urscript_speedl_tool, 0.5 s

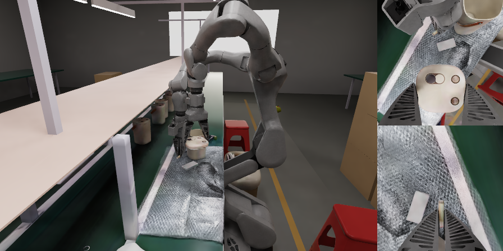R -50 607 1172, -2 100 -2, -87 -1 50, 11. L 34 450 1008, 0 100 0, 91 0 41, 114. Camera 665, 0 34 94, 100 0 0

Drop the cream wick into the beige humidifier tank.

speedl(in_tool([-0.016, 0.013, -0.151, 0.01, -0.02, 0.00]), a=5) # right
rq_move(235) # right
speedl(in_tool([0.000, 0.000, 0.000, 0.00, 0.00, 0.00]), a=5) # left
rq_move(22) # left
